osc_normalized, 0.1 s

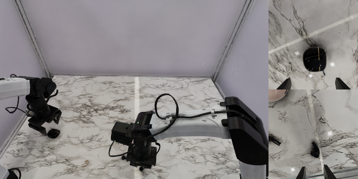R 118 -43 49, -1 -1 -100, -16 -99 1, 29. L 272 361 67, -3 0 -100, 92 -40 -2, 68. Camera -158 -6 673, 75 -1 -66, 0 -100 2

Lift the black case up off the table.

[-0.002, -0.004, 0.001, 0.000, 0.000, 0.000, 0.40, 0.012, 0.006, -0.024, 0.000, 0.001, 0.034, -0.47]
